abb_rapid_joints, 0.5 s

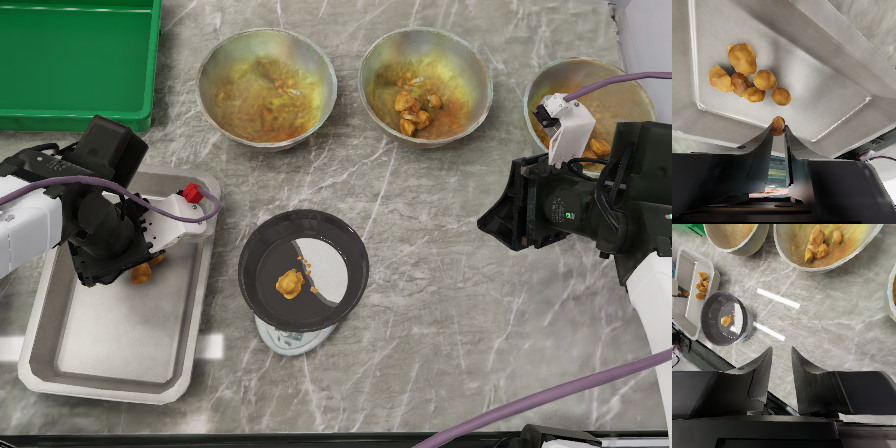R joints -9 71 55 -41 -34 -14, 292 -260 161, 54 49 -69, 39 -87 -32, 29. L joints -23 94 60 -51 7 46, 254 207 52, 3 -15 -99, -94 -35 3, 15. Camera 3 -10 848, 37 -8 -93, -2 -100 8
T_ROB_R: MoveAbsJ [-8.7,71.3,55.4,-40.8,-34.2,-14.2], vmax, fine, tool0;
T_ROB_R: g_MoveTo 29.5;
T_ROB_L: MoveAbsJ [-22.9,93.7,60.0,-51.3,7.2,46.5], vmax, fine, tool0;
T_ROB_L: g_MoveTo 15.5;

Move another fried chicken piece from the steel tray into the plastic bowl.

T_ROB_R: g_MoveTo 30.5;
T_ROB_L: MoveAbsJ [-23.1,92.2,61.8,-53.0,7.2,46.3], vmax, fine, tool0;
T_ROB_L: g_MoveTo 13.5;
